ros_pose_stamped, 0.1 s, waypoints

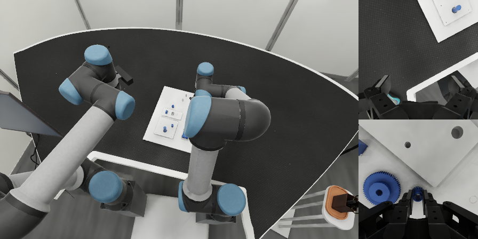R 541 -115 45, -1 0 -100, -49 87 0, 14. L 326 259 295, -3 2 -100, -64 -77 0, 85. Camera -124 -36 1061, 47 2 -88, 9 -100 2
right_pose: {position: {x: 0.5408, y: -0.1148, z: 0.0449}, orientation: {x: 0.252, y: -0.968, z: 0.000, w: 0.004}}
right_gripper: {position: 0.0140}
left_pose: {position: {x: 0.3258, y: 0.2593, z: 0.2952}, orientation: {x: -0.940, y: 0.340, z: 0.017, w: 0.005}}
left_gripper: {position: 0.0850}

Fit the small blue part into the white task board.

right_pose: {position: {x: 0.5589, y: -0.0930, z: 0.0749}, orientation: {x: 0.306, y: -0.952, z: 0.000, w: 0.000}}
right_gripper: {position: 0.0000}
left_pose: {position: {x: 0.3258, y: 0.2593, z: 0.2951}, orientation: {x: -0.940, y: 0.340, z: 0.017, w: 0.005}}
